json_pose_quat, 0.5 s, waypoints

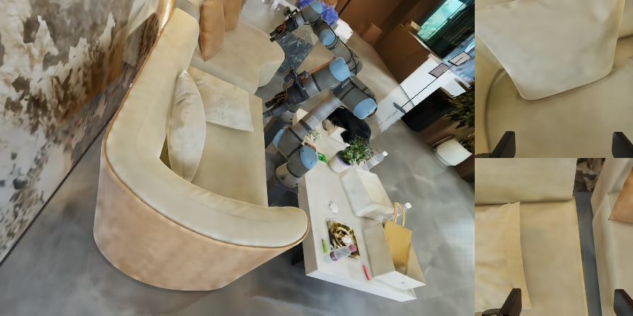R 374 -365 823, 49 1 -87, 2 -100 0, 87. L 393 434 827, 46 2 -89, -14 -98 -10, 88. Camera 666 1246 1328, -25 -69 -68, -89 -10 44
{"right": {"position": [0.374, -0.365, 0.823], "rotation": [0.002, -0.968, -0.008, -0.252], "gripper": 0.087}, "left": {"position": [0.393, 0.434, 0.827], "rotation": [0.030, -0.968, 0.082, -0.237], "gripper": 0.088}}

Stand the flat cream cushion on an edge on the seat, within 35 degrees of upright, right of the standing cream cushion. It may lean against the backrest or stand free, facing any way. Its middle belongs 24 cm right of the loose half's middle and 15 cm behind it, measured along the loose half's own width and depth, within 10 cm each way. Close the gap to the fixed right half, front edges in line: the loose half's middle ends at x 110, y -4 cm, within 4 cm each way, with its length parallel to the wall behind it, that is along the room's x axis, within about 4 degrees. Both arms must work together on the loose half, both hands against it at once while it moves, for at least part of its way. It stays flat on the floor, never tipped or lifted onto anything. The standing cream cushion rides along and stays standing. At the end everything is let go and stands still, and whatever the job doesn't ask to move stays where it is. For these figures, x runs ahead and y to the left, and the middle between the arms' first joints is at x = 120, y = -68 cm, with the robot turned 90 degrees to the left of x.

{"left": {"position": [0.398, 0.555, 0.825], "rotation": [0.082, -0.950, 0.226, -0.198]}}
